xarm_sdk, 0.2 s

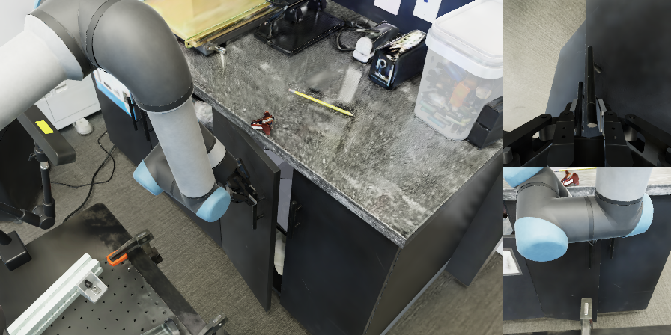R 637 138 240, 39 -41 -82, 72 70 -1, 22. Camera 156 -459 1179, 43 52 -74, 78 -63 0
arm.set_servo_cartesian([636.6, 137.5, 239.5, -179.5, 34.8, 134.5])
arm.set_gripper_position(217)

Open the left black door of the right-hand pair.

arm.set_servo_cartesian([623.4, 142.1, 243.5, -180.1, 34.8, 130.8])
arm.set_gripper_position(216)
